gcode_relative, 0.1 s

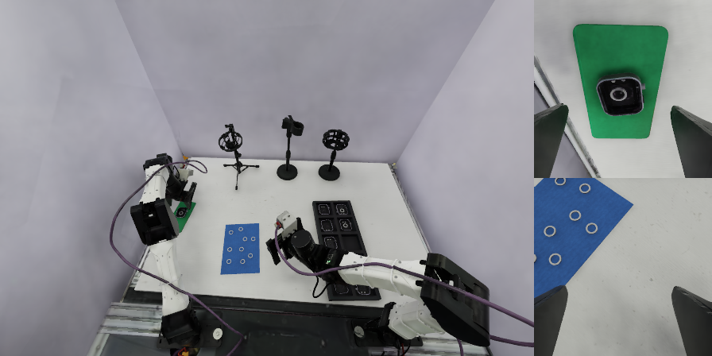R 263 18 110, 69 56 -45, 63 -78 0, 88. L 470 452 50, 15 -4 -99, -20 -98 1, 88. Camera -77 43 832, 66 2 -75, 0 -100 -3

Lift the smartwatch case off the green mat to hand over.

T1 G91 G1 X-0.5 Y-1.3 Z-0.7 A-0.1 B0.2 C-0.1 S88.0
T2 G91 G1 X3.4 Y1.6 Z-6.7 A0.2 B-0.9 C3.5 S66.4
